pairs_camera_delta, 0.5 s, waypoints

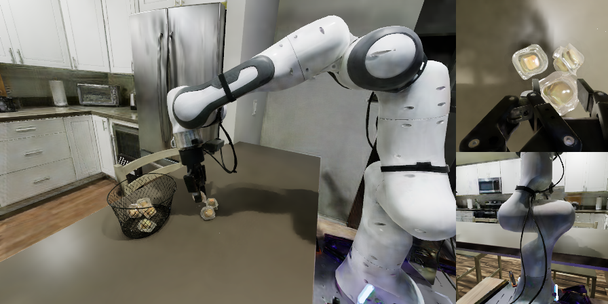R -91 146 617, 18 97 14, -15 16 -97, 47. Camera 408, 7 -94 -34

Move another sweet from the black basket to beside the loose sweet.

position x=-7 y=+30 z=+14 rotation rx=+0.1 ry=-0.3 rz=+0.2 grip=-1
